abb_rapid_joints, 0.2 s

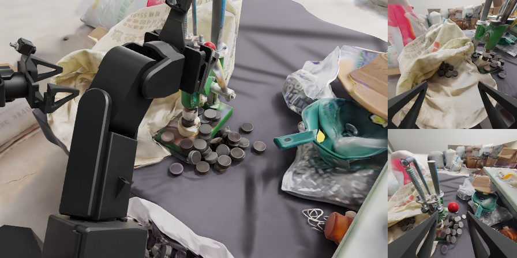R joints -47 14 37 -93 -27 -22 55, 614 -70 341, 90 28 -34, 30 -95 1, 54. L joints -1 -6 1 113 6 0 -43, 446 227 170, 94 -2 -35, -3 -100 -1, 99. Camera 321 -427 665, 41 52 -75, 79 -61 0
T_ROB_R: MoveAbsJ [-47.0,14.1,36.5,-93.3,-26.8,-22.4,55.0], vmax, fine, tool0;
T_ROB_R: g_MoveTo 53.9;
T_ROB_L: MoveAbsJ [-0.8,-6.2,1.1,113.2,6.4,-0.4,-43.0], vmax, fine, tool0;
T_ROB_L: g_MoveTo 99.4;

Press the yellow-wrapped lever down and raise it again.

T_ROB_R: MoveAbsJ [-48.3,13.0,36.4,-89.9,-27.6,-21.2,53.8], vmax, fine, tool0;
T_ROB_R: g_MoveTo 53.8;
T_ROB_L: g_MoveTo 99.3;
